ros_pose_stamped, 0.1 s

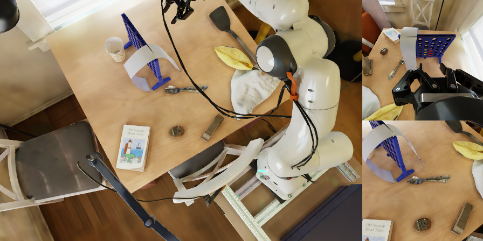R 729 6 255, 3 69 -73, 100 -4 0, 61. Camera 161 366 1236, 19 -13 -97, -60 -80 -1
pose: {position: {x: 0.7293, y: 0.0064, z: 0.2547}, orientation: {x: -0.671, y: -0.643, z: -0.269, w: 0.255}}
gripper: {position: 0.0606}

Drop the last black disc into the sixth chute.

pose: {position: {x: 0.7187, y: 0.0033, z: 0.2467}, orientation: {x: -0.680, y: -0.649, z: -0.246, w: 0.237}}
gripper: {position: 0.0599}
